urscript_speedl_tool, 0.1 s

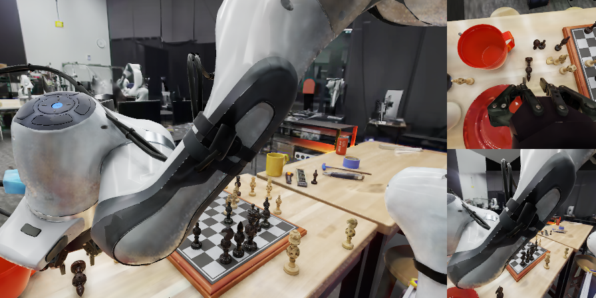R -254 326 383, -26 88 40, 83 0 55, 39. Camera 418, 1 25 97, 100 -5 0

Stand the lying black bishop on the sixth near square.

speedl(in_tool([0.020, -0.005, 0.103, 0.00, 0.00, 0.00]), a=5)
rq_move(140)
